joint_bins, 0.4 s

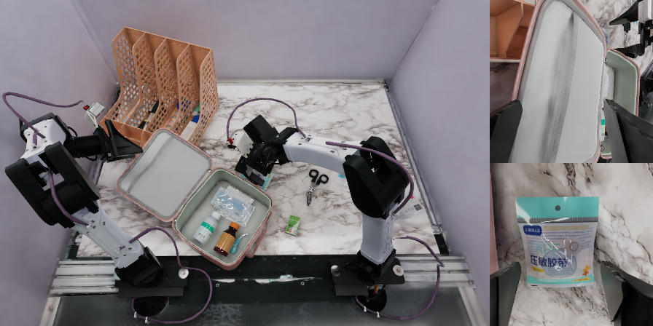R joints 43 114 79 -30 -6 -22, 314 -4 44, 22 37 -90, 90 -44 4, 75. L joints 36 110 84 -74 66 43, 326 367 165, 46 -78 -42, -28 -58 77, 79. Camera -114 44 854, 49 -1 -87, -1 -100 0

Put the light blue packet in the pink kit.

125 112 165 57 131 141 213 128 128 128 128 128 128 226
